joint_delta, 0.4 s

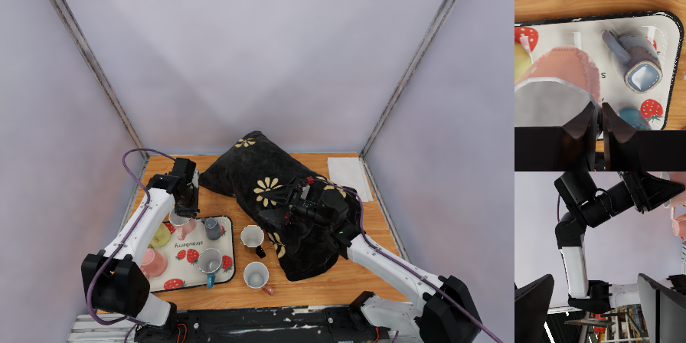R joints 32 71 45 25 -31 100, 267 -4 314, 46 89 -2, -18 7 -98, 79. L joints -12 92 82 -62 -4 -11, 320 245 159, 32 0 -95, 1 -100 0, 6. Camera -66 33 891, 62 -3 -79, -4 -100 1

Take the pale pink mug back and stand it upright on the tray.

R499500500500500500501 L503487435542500504494
